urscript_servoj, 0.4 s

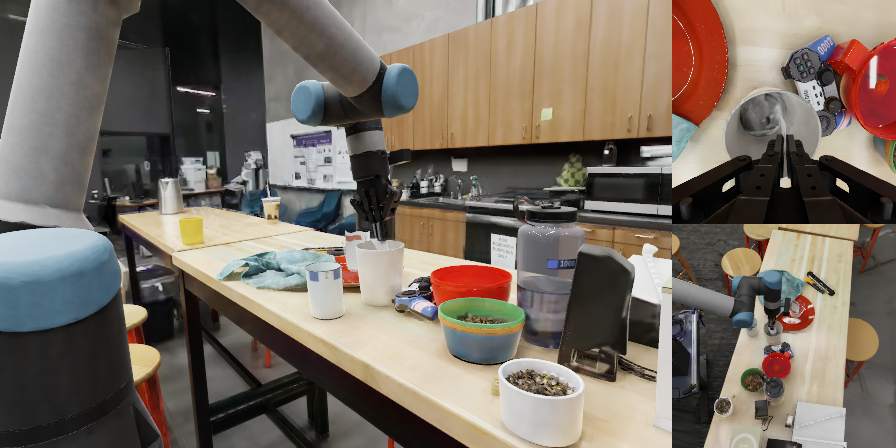R joints -186 -72 100 -117 -100 4, 577 27 148, -3 -17 -98, -18 -97 17, 3. Camera -105 -403 291, 77 61 -15, 62 -79 -5
servoj([-3.2548, -1.2600, 1.7538, -2.0466, -1.7414, 0.0708])
rq_move(246)

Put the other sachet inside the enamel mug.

servoj([-3.2943, -1.3134, 1.7186, -1.9743, -1.6616, 0.0301])
rq_move(255)
